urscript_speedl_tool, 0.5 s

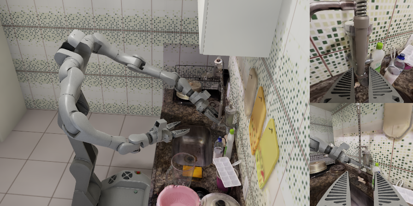R 163 1111 1376, 80 14 58, 58 0 -81, 70. L 416 1210 1577, 72 53 -44, -52 0 -86, 40. Camera 1431, 0 56 83, 100 0 0

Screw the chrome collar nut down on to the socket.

speedl(in_tool([0.000, 0.000, 0.000, 0.00, 0.00, 0.00]), a=5) # right
rq_move(102) # right
speedl(in_tool([0.008, 0.000, -0.004, 0.11, 0.00, -0.08]), a=5) # left
rq_move(166) # left
